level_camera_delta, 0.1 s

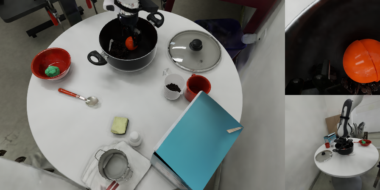R -58 619 596, -2 100 1, 61 3 -79, 75. Camera 674, 0 89 46, 100 0 0

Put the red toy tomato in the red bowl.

R506509497498500497501
